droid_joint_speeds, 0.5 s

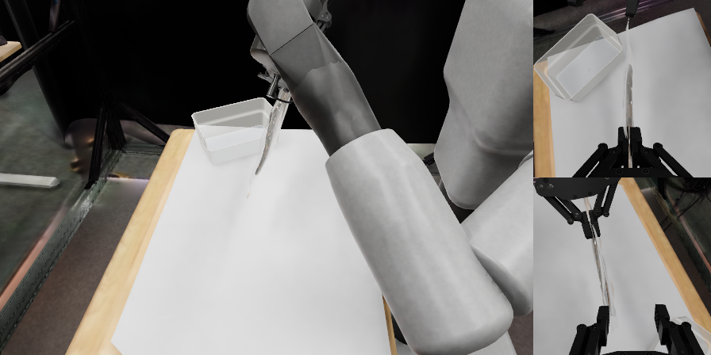R joints 37 78 -15 -130 53 54 43, 369 -150 387, 45 60 -66, 89 -38 26, 42. L joints -65 39 54 -107 -26 40 -65, 381 -36 342, 3 -74 -67, -95 19 -26, 2. Camera 350 596 680, 8 -75 -66, -99 -10 0

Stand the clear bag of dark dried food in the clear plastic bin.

[0.25, -0.10, -0.18, 0.00, -0.16, 0.04, 0.22, 0.47, -0.20, 0.01, 0.17, 0.09, -0.12, -0.13, 0.02, 1.00]
